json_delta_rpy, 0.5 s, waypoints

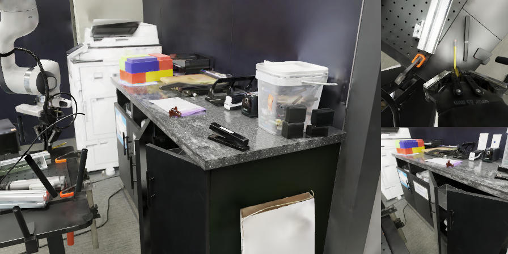R 231 249 30, -14 -13 -98, -62 78 -2, 7. Camera 310 -1146 579, 34 88 -34, 93 -36 0

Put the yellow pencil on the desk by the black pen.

{"arm": {"position": {"x": 0.1, "y": -1.5, "z": -11.1}, "grip": 0.00}}
